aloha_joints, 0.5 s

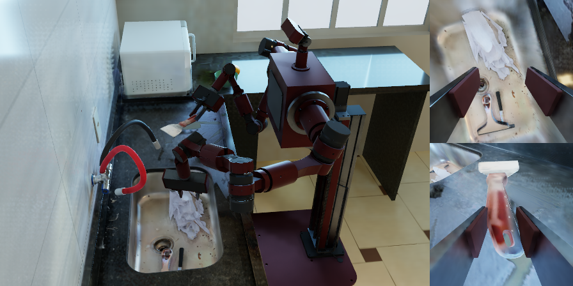R joints 112 -97 -53 -131 35 120 -47, 398 -301 233, 64 45 -62, 57 -82 0, 33. L joints -18 56 29 -102 -120 55 54, 457 247 214, -11 -36 -93, -96 29 0, 58. Camera 502 1559 1351, -9 -82 -56, -99 11 0
[-0.316, 0.972, 0.503, -1.783, -2.098, 0.957, 0.937, 0.63, 1.949, -1.695, -0.932, -2.287, 0.614, 2.091, -0.812, 0.35]

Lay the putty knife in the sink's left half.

[-0.346, 1.306, 0.380, -1.608, -2.233, 1.047, 0.969, 0.62, 1.869, -1.869, -1.218, -2.327, 0.429, 1.977, -0.777, 0.00]
